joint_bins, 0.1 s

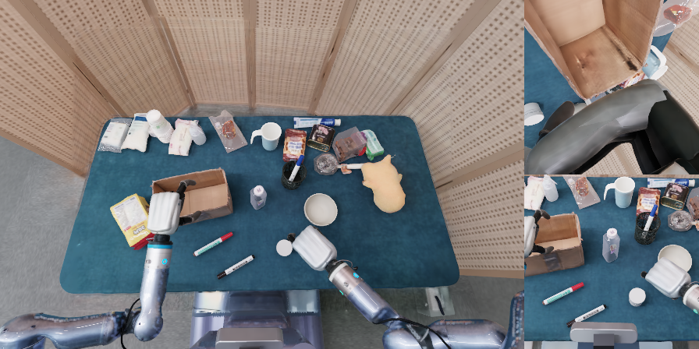R joints 30 -68 0 -129 -67 55 -77, 278 -155 133, 1 0 -100, 60 80 1, 82, tips -18 80 132, -30 151 144, -34 76 91, -46 74 79, -60 76 58. L joints -19 -95 -15 -114 73 87 46, 393 182 219, 49 -59 -64, 84 13 52, 78, tips 6 80 131, 18 150 139, 25 79 87, 42 76 78, 55 78 64. Camera 224 -10 866, 36 0 -93, 3 -100 1

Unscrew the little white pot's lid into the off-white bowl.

129 119 128 131 132 131 122 195 128 128 128 128 128 128 128 128 128 128 128 128 128 128 128 128 128 128 128 128 128 128 185 128 128 128 128 128 128 128 128 128 128 128 128 128 128 128
